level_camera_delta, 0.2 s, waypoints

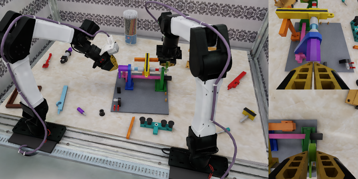R 139 626 792, 2 96 28, 100 0 -7, 11. L -85 628 778, 77 64 -6, -7 -1 -100, 0. Camera 755, 0 70 71, 100 1 0

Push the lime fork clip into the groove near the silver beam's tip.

R500501500500500500525 L491500502500500500541
